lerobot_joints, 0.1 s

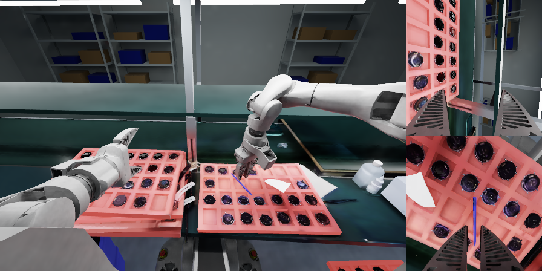R joints -5 -42 -89 -87 -45 69 53, 256 -140 69, 10 5 -99, -48 88 0, 27. L joints 129 -18 -10 -166 -96 20 53, 180 244 275, 93 -2 -37, 37 1 93, 119. Base. Camera -236 26 602, 84 0 -55, 0 -100 0
{"right_j1.pos": -5.3, "right_j2.pos": -41.6, "right_j3.pos": -88.6, "right_j4.pos": -87.0, "right_j5.pos": -44.7, "right_j6.pos": 69.0, "right_j7.pos": 53.2, "right_grip.pos": 23, "left_j1.pos": 128.6, "left_j2.pos": -17.6, "left_j3.pos": -9.7, "left_j4.pos": -166.4, "left_j5.pos": -96.3, "left_j6.pos": 19.5, "left_j7.pos": 53.3, "left_grip.pos": 99, "forward.pos": 0.0, "left.pos": 0.0, "turn_left.pos": 0.0}

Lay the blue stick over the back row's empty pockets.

{"right_j1.pos": -7.0, "right_j2.pos": -41.0, "right_j3.pos": -88.0, "right_j4.pos": -85.9, "right_j5.pos": -48.0, "right_j6.pos": 69.0, "right_j7.pos": 51.1, "right_grip.pos": 22, "left_j1.pos": 128.6, "left_j2.pos": -17.6, "left_j3.pos": -9.7, "left_j4.pos": -166.4, "left_j5.pos": -96.3, "left_j6.pos": 19.5, "left_j7.pos": 53.3, "left_grip.pos": 99, "forward.pos": -0.2, "left.pos": 0.0, "turn_left.pos": 0.0}
